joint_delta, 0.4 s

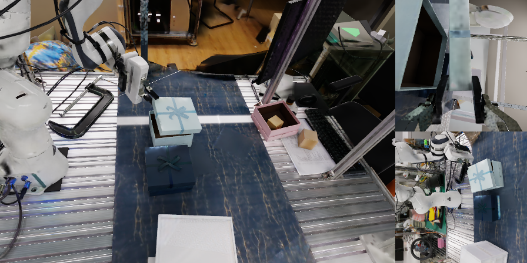R joints 52 22 8 -136 -66 88 113, 369 184 146, 58 -79 -18, 16 -10 98, 28. Camera 317 -508 773, 22 63 -74, 97 -17 15

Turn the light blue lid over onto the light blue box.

R498518500515514494514494
